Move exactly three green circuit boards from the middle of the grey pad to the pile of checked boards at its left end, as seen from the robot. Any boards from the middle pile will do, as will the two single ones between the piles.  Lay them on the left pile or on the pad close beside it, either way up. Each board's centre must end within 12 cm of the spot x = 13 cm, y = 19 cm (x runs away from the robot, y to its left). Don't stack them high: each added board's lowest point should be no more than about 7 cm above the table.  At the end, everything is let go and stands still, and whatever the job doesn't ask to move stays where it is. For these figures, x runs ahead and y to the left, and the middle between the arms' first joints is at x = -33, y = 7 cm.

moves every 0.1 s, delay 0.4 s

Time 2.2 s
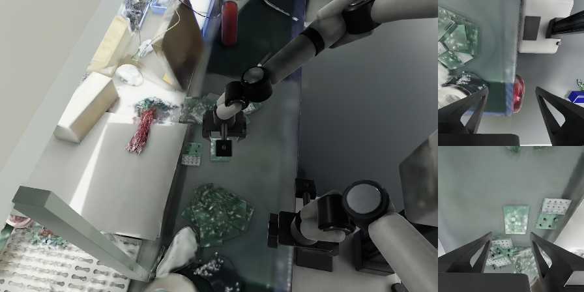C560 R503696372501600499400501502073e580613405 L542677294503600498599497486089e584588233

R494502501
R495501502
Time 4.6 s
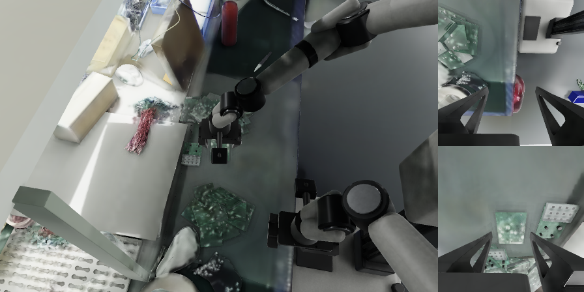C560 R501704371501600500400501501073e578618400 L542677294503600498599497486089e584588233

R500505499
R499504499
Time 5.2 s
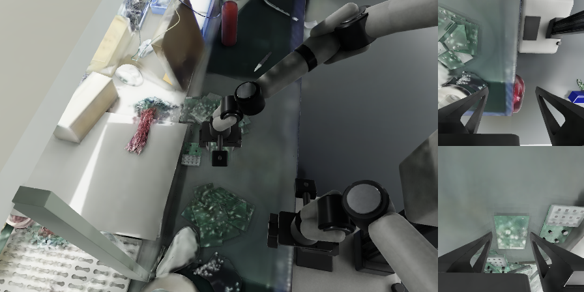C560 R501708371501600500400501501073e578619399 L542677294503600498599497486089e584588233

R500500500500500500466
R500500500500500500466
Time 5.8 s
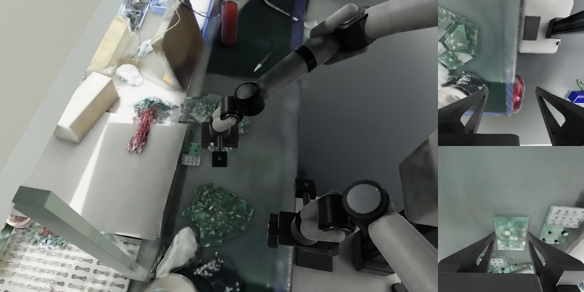C560 R501708371501600500400501501057e577620399 L542677294503600498599497486089e584588233

R503499496
R505499492
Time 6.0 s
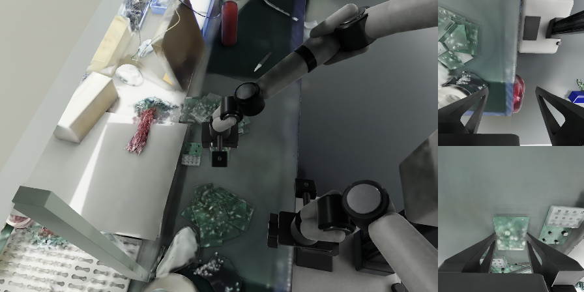C560 R501708371501600500400501501054e577620399 L542677294503600498599497486089e584588233

R508478487
R511458484
R508462486500493500490
R505478490501487501490
R510496493501484499490
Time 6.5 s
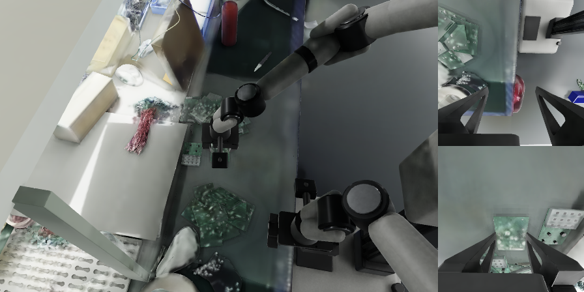C560 R502707369500600499400500502054e578619399 L542677294503600498599497486089e584588233

R512502494501482498490
R509499491500481500490
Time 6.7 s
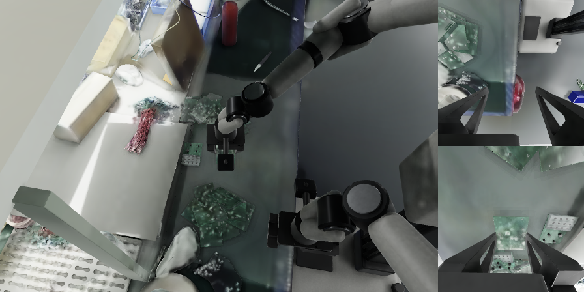C560 R504699364500600499400500499054e578616401 L542677294503600498599497486089e584588233

R510498488501481500490
R512499485501481500490
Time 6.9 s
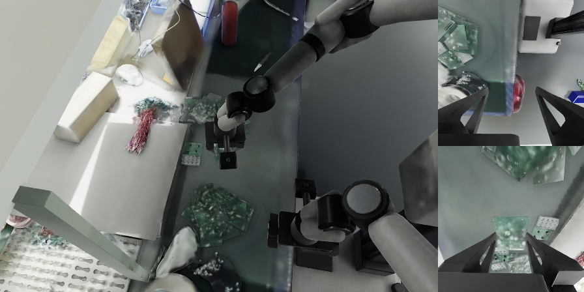C560 R505696362500600499401500489054e578613403 L542677294503600498599497486089e584588233

R512499484501481500490
R512499483500481500490
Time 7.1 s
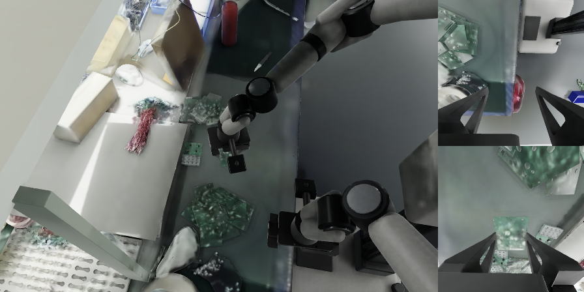C560 R507697360501600499403500477054e579613403 L542677294503600498599497486089e584588233

R511499485500481500490
R511499484501481500490
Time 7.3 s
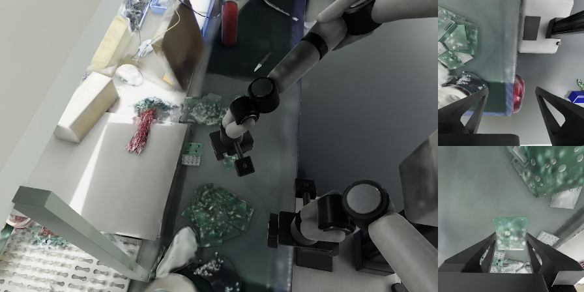C560 R509697357501600499407500464054e579612404 L542677294503600498599497486089e584588233

R511499483501481500490
R509499483500480500490
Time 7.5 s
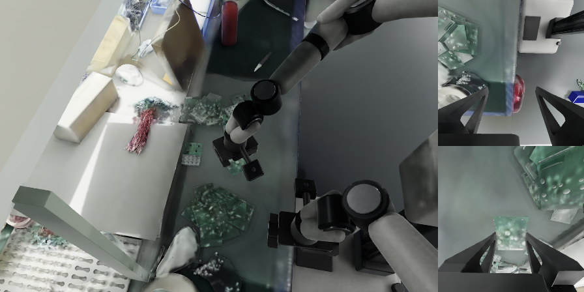C560 R511697354501600499413500451054e579611404 L542677294503600498599497486089e584588233

R508499487500480501490
R505500492500481501490
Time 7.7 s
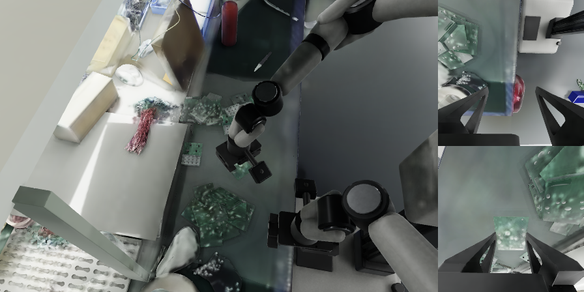C560 R513697352501600499420501440054e579611404 L542677294503600498599497486089e584588233

R504502495501482500490
R503508495501490500490
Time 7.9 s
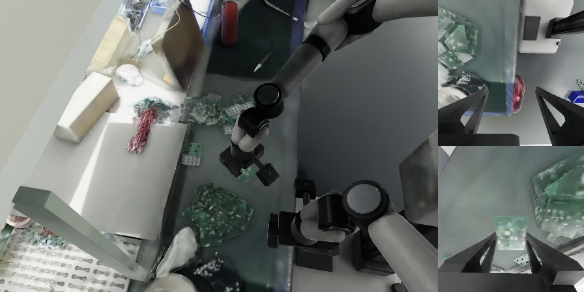C560 R515697348501600500429501430054e579611403 L542677294503600498599497486089e584588233

R503513493500497501490
R504515494
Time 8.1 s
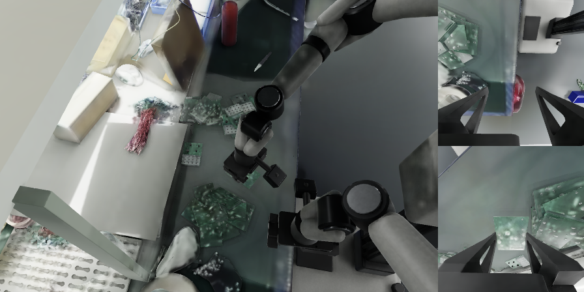C560 R517697345501600499440500420054e578610402 L542677294503600498599497486089e584588233

R505515497
R503511498
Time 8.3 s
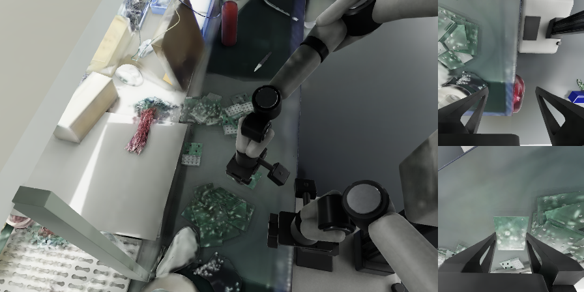C560 R518698344501600500449500414054e577610401 L542677294503600498599497486089e584588233

R502508497
R502508498
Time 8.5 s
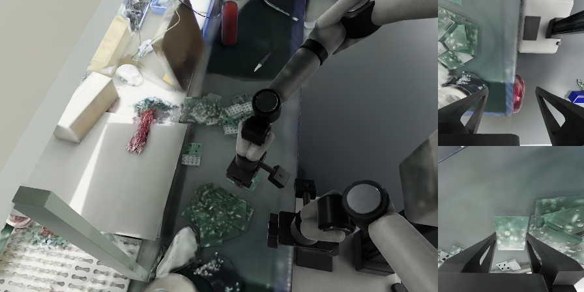C560 R518700343500600499451499413054e577611400 L542677294503600498599497486089e584588233

R502507498
R502507499
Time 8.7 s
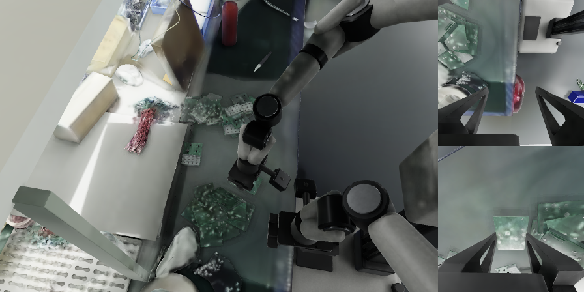C560 R519703342500600499451499413054e577613399 L542677294503600498599497486089e584588233

R502506498
R503507499
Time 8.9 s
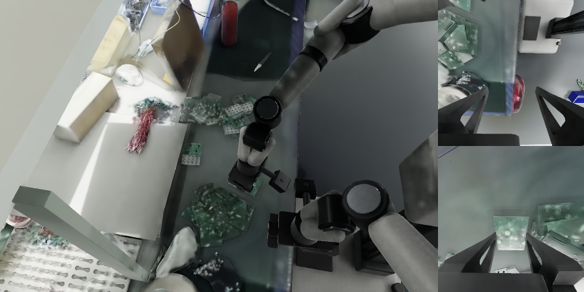C560 R519704342500600499451499413054e577614399 L542677294503600498599497486089e584588233

R502505500
R501503500
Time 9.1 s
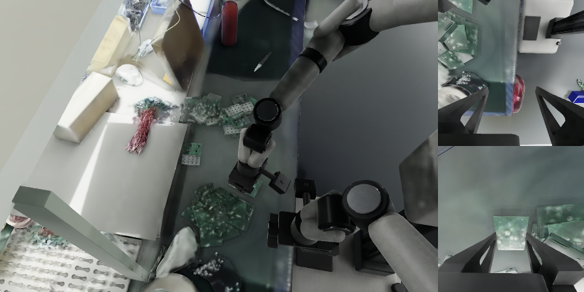C560 R519705341500600499451499413054e577614399 L542677294503600498599497486089e584588233

hold
hold
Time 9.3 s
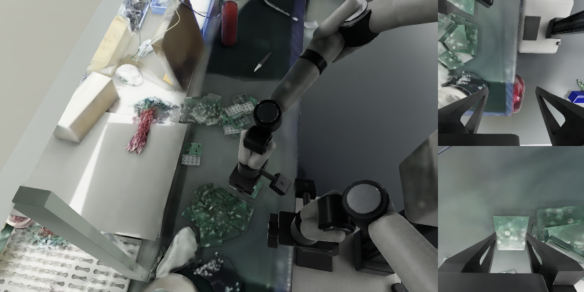C560 R519706341500600499451499413054e577615398 L542677294503600498599497486089e584588233

hold
hold
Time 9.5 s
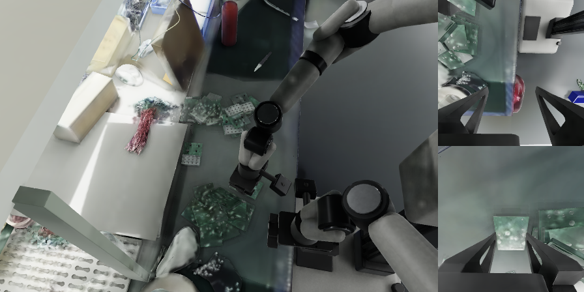C560 R519707341500600499451499413054e577615398 L542677294503600498599497486089e584588233

R501501501501500500514
R501500501501500500512
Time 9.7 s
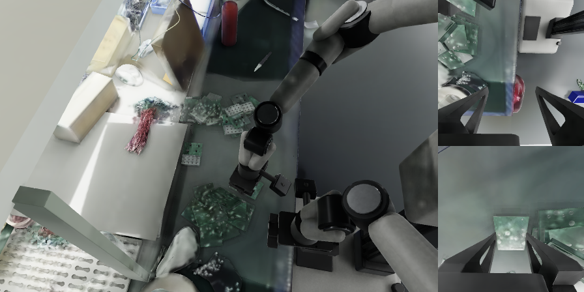C560 R519707341500600499451499413054e577615398 L542677294503600498599497486089e584588233

R500479503500500500510
R499458505
R496460519500504501500
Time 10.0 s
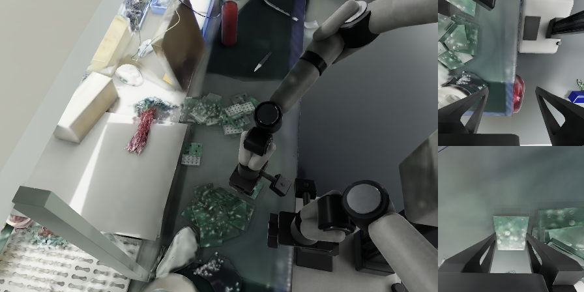C560 R519707341500600499450499413055e577615398 L542677294503600498599497486089e584588233

R492475533501509502500
R496491542501511501500
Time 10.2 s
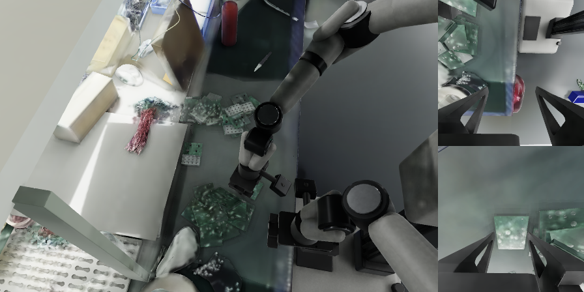C560 R520707341500600500450500413063e577615398 L542677294503600498599497486089e584588233

R498496542500511500500
R497496535499510501500
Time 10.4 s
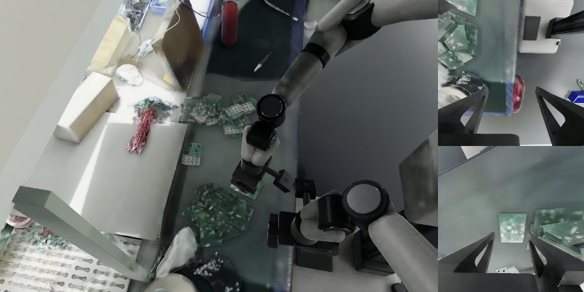C560 R520699341500600499451499413063e578611401 L542677294503600498599497486089e584588233

R496494535499509502500
R495493535499509502500
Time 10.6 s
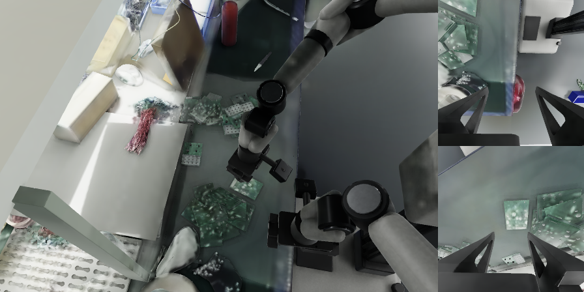C560 R518695348499600500445499417063e580607405 L542677294503600498599497486089e584588233

R495493536499509501500
R495494536499510501500
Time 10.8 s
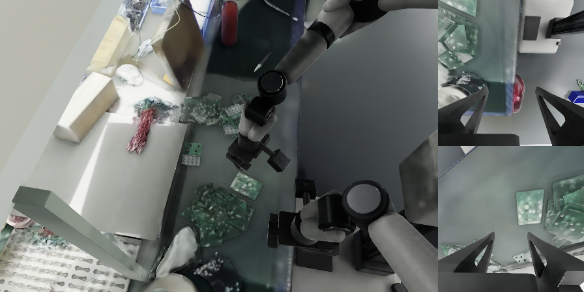C560 R519696356499600500439500421063e582606409 L542677294503600498599497486089e584588233

R495494537499510502500
R496495537500510502500
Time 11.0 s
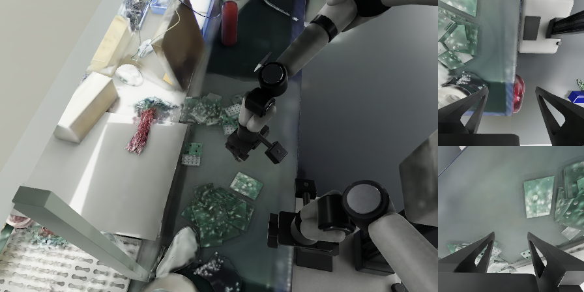C560 R518695363498600500434499425064e585605411 L542677294503600498599497486089e584588233

R496496538500510501500
R495496538499510501500
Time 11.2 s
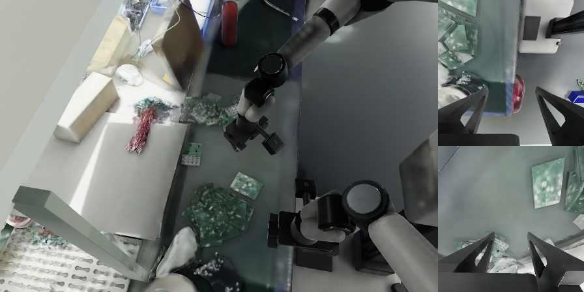C560 R518694370498600499430498429064e587603414 L542677294503600498599497486089e584588233

R496496536499510501500
R500498524500506500500
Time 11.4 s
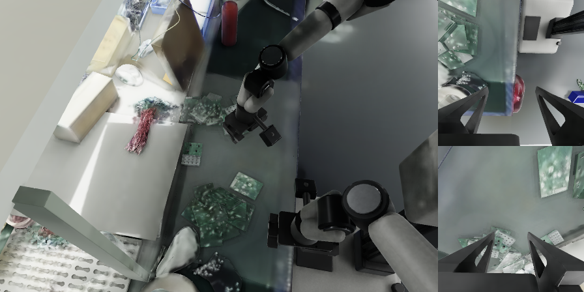C560 R517694376496600499426497433064e589602416 L542677294503600498599497486089e584588233

R500499517499504500500
R499498516499504501500
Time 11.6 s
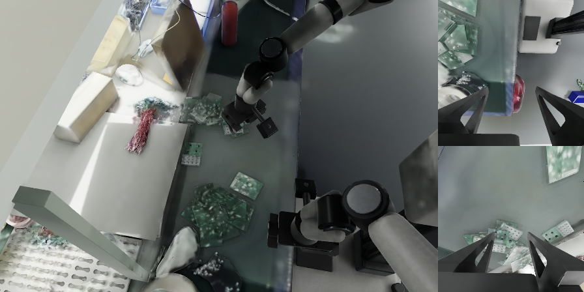C560 R516693383495600500421496438064e591601418 L542677294503600498599497486089e584588233

R499498518499505501500
R500499517500505500500
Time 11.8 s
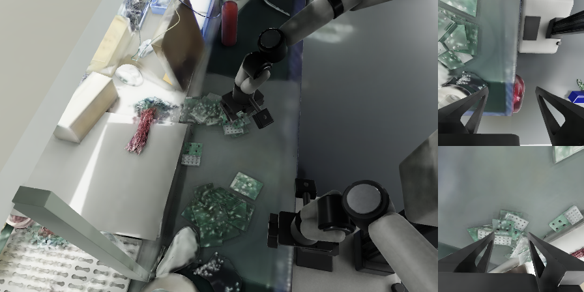C560 R515692390494600500418495443064e593600419 L542677294503600498599497486089e584588233

R499499513499504500500
R499498510499503500500
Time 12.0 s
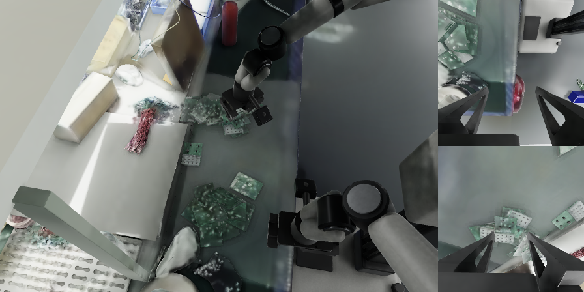C560 R515692392494600500417495445064e593600420 L542677294503600498599497486089e584588233

R500499509
R500499507499502500500
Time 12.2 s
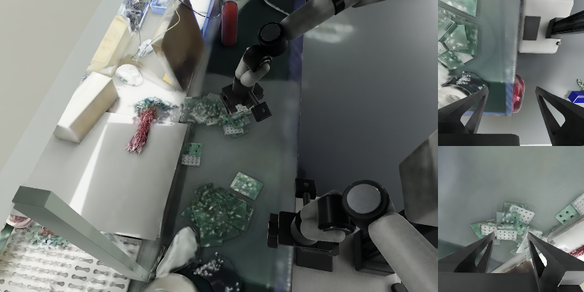C560 R515692395493600500415494447064e594599420 L542677294503600498599497486089e584588233

R500499506
R500498507499502500500
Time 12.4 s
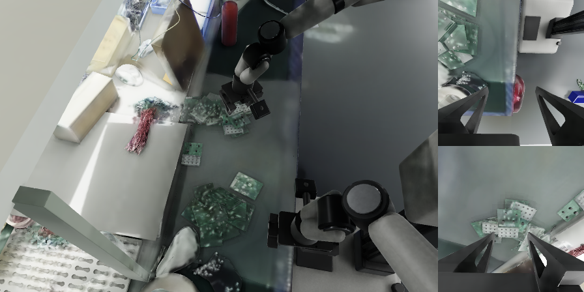C560 R514692397493600500414494449064e594599421 L542677294503600498599497486089e584588233

R500499508
R500499506
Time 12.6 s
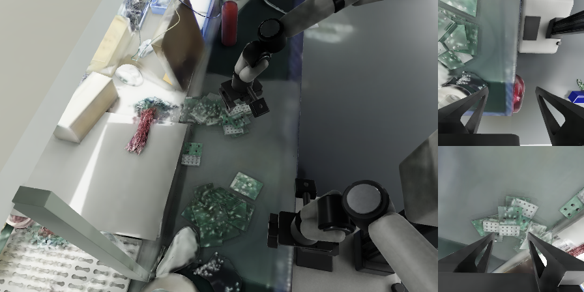C560 R514692399493600500414494450064e595599421 L542677294503600498599497486089e584588233

R501499503
hold
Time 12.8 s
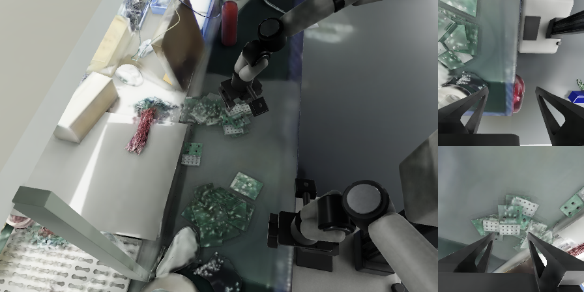C560 R514692400493600500413494451064e595599421 L542677294503600498599497486089e584588233

hold
hold
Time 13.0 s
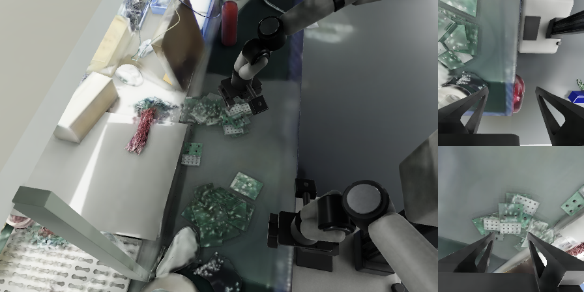C560 R514691401493600500413494451064e595599421 L542677294503600498599497486089e584588233

hold
hold
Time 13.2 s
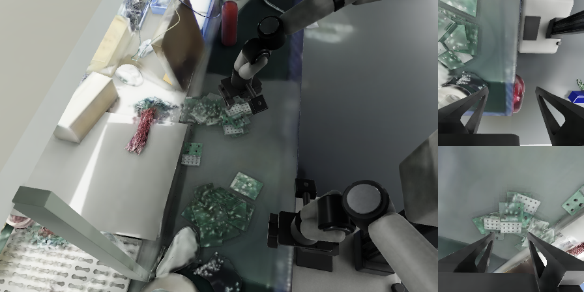C560 R514692401493600500413494452064e595599421 L542677294503600498599497486089e584588233

hold
hold
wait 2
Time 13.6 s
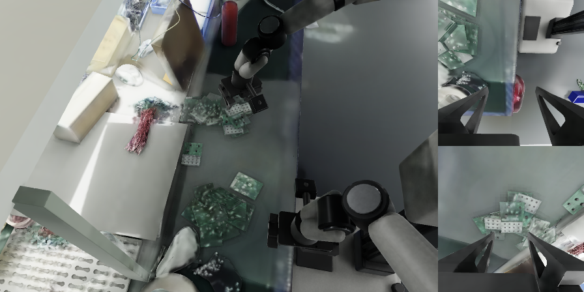C560 R514691402493600500413494452064e595599421 L542677294503600498599497486089e584588233

R499509500500501500508
R498516500501501500508
R499520500501501500505
R499517499
R498513500
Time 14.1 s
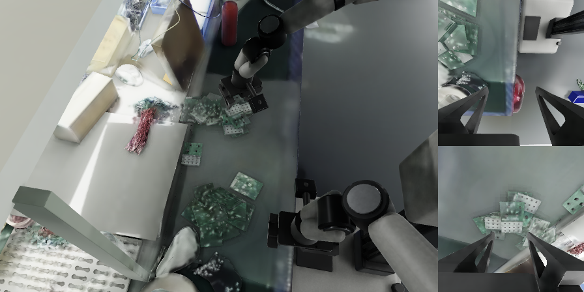C560 R514692402493600499412494452065e595599421 L542677294503600498599497486089e584588233

R497509501
R497507500
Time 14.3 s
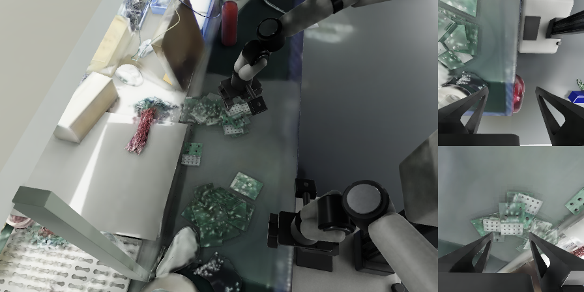C560 R514695402493600499412494453069e595601421 L542677294503600498599497486089e584588233

R497506499
R498507500
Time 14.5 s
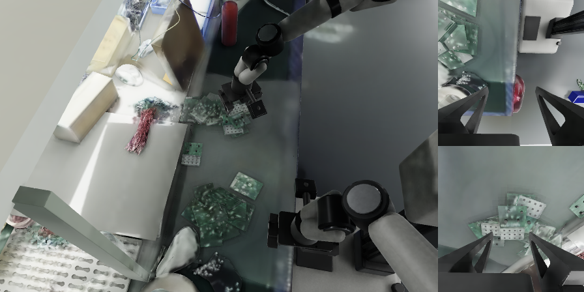C560 R514698401493600499412494453069e594603420 L542677294503600498599497486089e584588233

R498507500
R498507500
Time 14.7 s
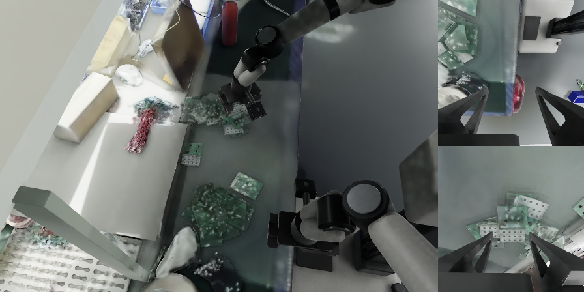C560 R514699402493600499412494453069e593604420 L542677294503600498599497486089e584588233

R498505499
R499502499
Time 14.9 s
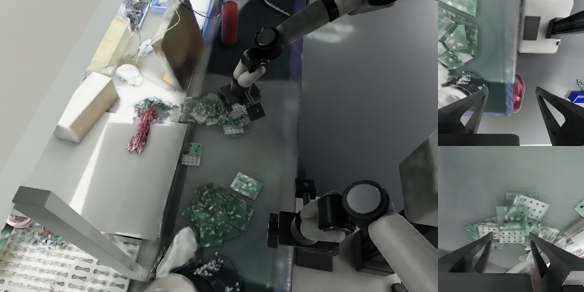C560 R514700402493600499412494453069e593605420 L542677294503600498599497486089e584588233

hold
hold
